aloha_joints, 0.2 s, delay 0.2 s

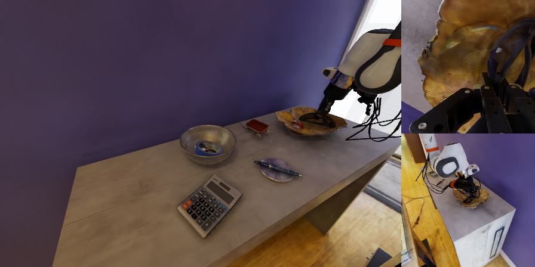R joints 8 29 -14 -142 -2 187 -26, 519 -75 51, 26 -13 -96, -41 88 -23, 12. Camera 221 715 382, 74 -41 -53, -50 -86 -2
[0.146, 0.515, -0.248, -2.480, -0.036, 3.265, -0.462, 0.14]

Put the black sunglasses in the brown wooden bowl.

[0.132, 0.546, -0.236, -2.456, -0.026, 3.295, -0.462, 0.01]
